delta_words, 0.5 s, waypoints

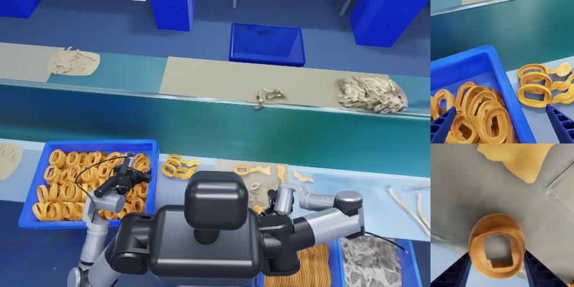R 374 1258 308, 19 98 10, -49 1 87, 59. L -332 1057 435, 21 58 78, 95 5 -30, 103. Camera 1275, 2 88 47, 100 -2 0

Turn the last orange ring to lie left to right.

R left 7 up 7 away 11 cw 18 close 13
